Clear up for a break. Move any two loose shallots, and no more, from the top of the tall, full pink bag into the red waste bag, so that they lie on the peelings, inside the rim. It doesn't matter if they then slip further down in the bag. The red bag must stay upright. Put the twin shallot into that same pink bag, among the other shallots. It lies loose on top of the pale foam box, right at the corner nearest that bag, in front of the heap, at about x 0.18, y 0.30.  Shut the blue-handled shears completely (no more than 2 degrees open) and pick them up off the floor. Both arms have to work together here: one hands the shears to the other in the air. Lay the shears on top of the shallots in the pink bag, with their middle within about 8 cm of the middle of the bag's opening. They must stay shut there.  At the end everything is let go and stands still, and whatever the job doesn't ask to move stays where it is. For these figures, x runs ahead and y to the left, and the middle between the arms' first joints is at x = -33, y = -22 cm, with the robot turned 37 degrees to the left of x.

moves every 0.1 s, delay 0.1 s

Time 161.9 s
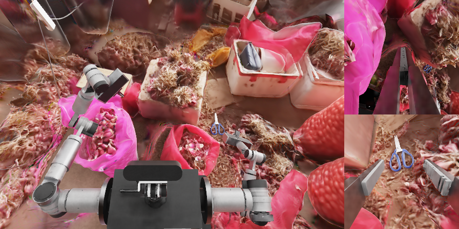C560 R603808395499571570595522480052e598772273 L440714403515594531570467563000e397698356

R494535527493497500500e497499536
R492536528492496499500e497496539
R491536527492496498500e497494540
R490533525492496497500e497492540
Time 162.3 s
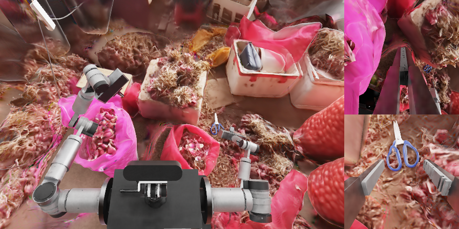C560 R600826407496580560597518483052e596770291 L440714403515594531570467563000e397698356

R491531523492495496500e497489540
R492528520492494496500e497487540
R493524517492494496500e497485538
R495520514492494496500e497484536
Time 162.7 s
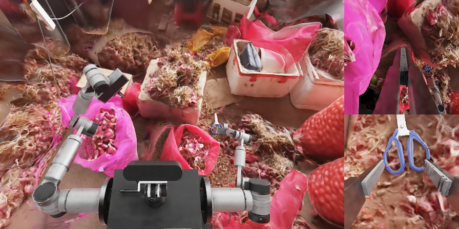C560 R596839416496587549599510489052e595766307 L440714403515594531570467563000e397698356

R497517511493495495500e497484532
R498513509494495495500e498484528
R500510506494496496500e498485524
R501507505495497497500e498487519
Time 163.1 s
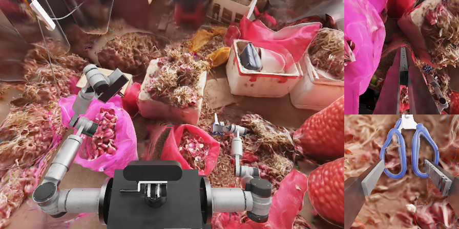C560 R595846419499592540600504495052e594760318 L440714403515594531570467563000e397698356

R501504503497497498500e499491513
R501501502e500496506
Re500498502
hold
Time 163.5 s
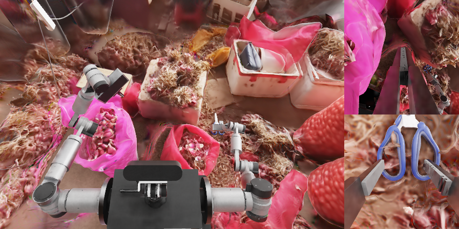C560 R595847420500593537600501498052e593757323 L440714403515594531570467563000e397698356

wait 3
R501503501e499498502
R502509503e500495507
R504515504e501491511
R505516504e500490512
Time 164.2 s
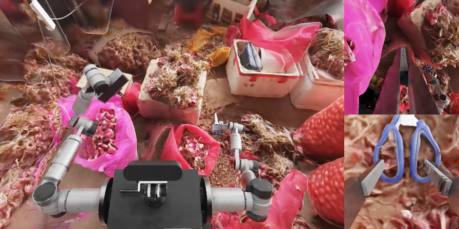C560 R596851421500593536600500499052e593755325 L440714403515594531570467563000e397698356

R504514503e500491510
R502509501501500499500e500495506
R501503500e500500500
hold
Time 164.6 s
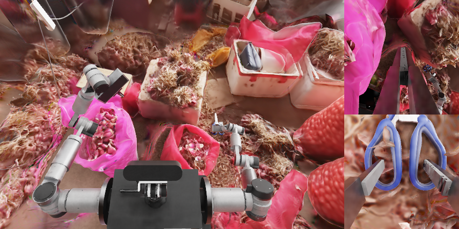C560 R597855422500593537600500499052e593752329 L440714403515594531570467563000e397698356

hold
hold
hold
R500501500500501500484
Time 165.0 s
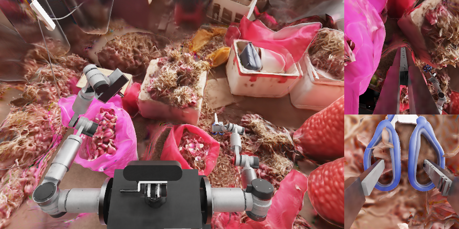C560 R597855422501593538600499499052e593752329 L440714403515594531570467563000e397698356

R500501500500501500484
R500501501500500500493
R500502500
hold
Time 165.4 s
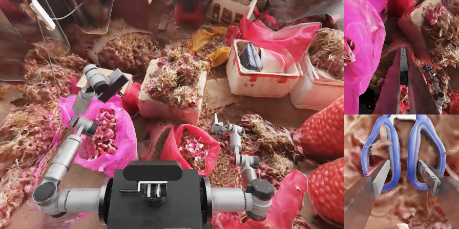C560 R597857421501593537600499498038e593752329 L440714403515594531570467563000e397698356

R500502500
R500501501500501500462
R500500500500501500462
R500500500500501500473
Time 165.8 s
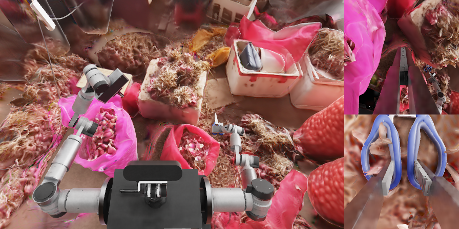C560 R597856421501593537600500498021e593751329 L440714403515594531570467563000e397698356

R500501500500500500480
R500500501500500500480
R500500500500501500480
R500494499
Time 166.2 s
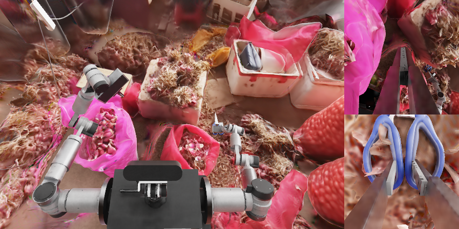C560 R597856422501593537600500497021e593752329 L440714403515594531570467563000e397698356

R500488500
R500487500
R500487500
R500492500
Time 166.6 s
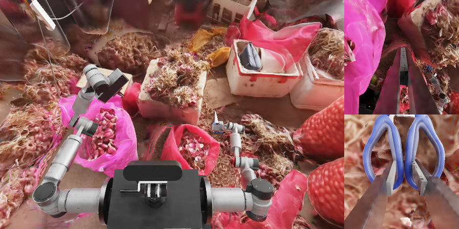C560 R596850422501593537600500498021e593754326 L440714403515594531570467563000e397698356

R500498500
hold
hold
hold
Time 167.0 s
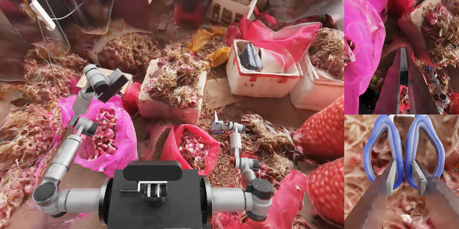C560 R596850422501593537600500498021e593754326 L440714403515594531570467563000e397698356

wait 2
R500497502e501499501
R501489507501498499490e501499501
R501479513503497497490e500500500
R499469518505497496490e500500500
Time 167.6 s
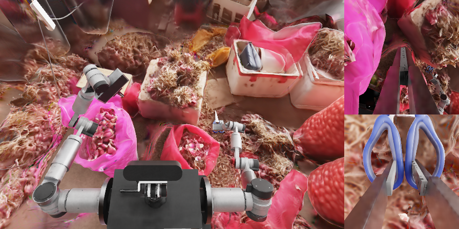C560 R597847423502593538600498499021e594754326 L440714403515594531570467563000e397698356

R498460521506496495490e500500500
R495451523506495494490e500499501
R492444523507494493490e501499502
R488438521509493493490e501500501
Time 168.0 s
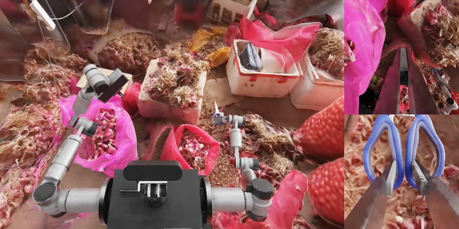C560 R595825434507587548599489507021e594754326 L440714403515594531570467563000e397698356

R484434516509493492490e501500500
R480432510509494492490e501499501
R476431505510494492490e501500501
R473432499510494491490e500500501
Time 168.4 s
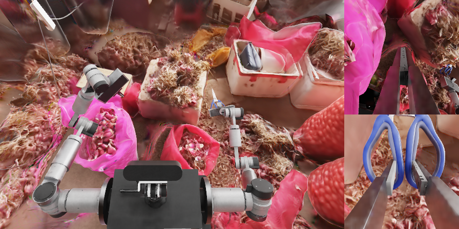C560 R586795439511578561596476514021e594754326 L440714403515594531570467563000e397698356

R472435492510494492490e501499501
R471439486510494493490e501500500
R471444481510494493490e501500500
R472450478509494494490e501500501
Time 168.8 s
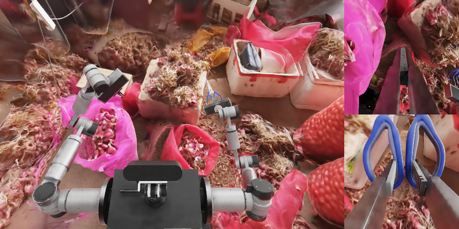C560 R575771435513568572592464517021e594754326 L440714403515594531570467563000e397698356

R474458476508495495490e501499501
R478465476508496496490e501500500
R482471478507497497490e501500500
R486478481505497497490e501499501
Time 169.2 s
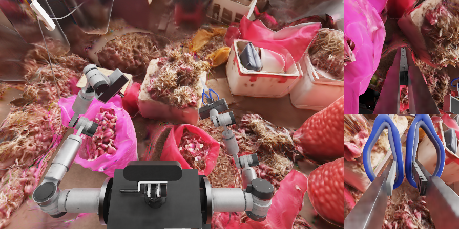C560 R564753424512558581587455519021e595754327 L440714403515594531570467563000e397698356

R490485485504498498490e501500500
R494492492e500500500
R498497498e500500500
hold
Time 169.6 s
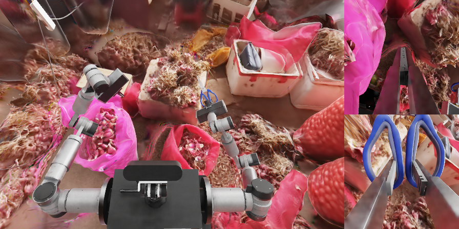C560 R561748419512553584586452518021e594754327 L440714403515594531570467563000e397698356

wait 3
R489501497499498501490e495501500
R460504488497493503490e479503501
R427505475494488506490e459503501
R402503460491483509490e443501500
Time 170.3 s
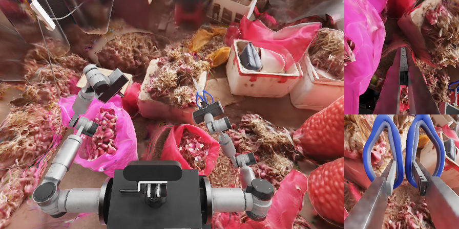C560 R545748414502557582586457528021e584754327 L440714403515594531570467563000e397698356

R391497448491480510490e436499496
R394491440491480509490e435495492
R408487438492481507490e440492489
R430486446494484505490e453492488
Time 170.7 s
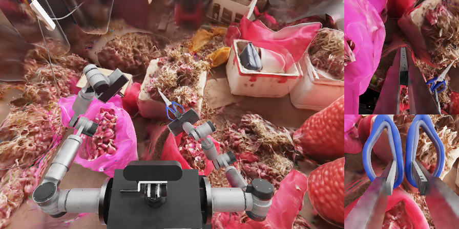C560 R506746393474565571579472554021e563753326 L440714403515594531570467563000e397698356

R458490466496490504490e471494491
R484496487499497502490e489498496
R498499498
hold
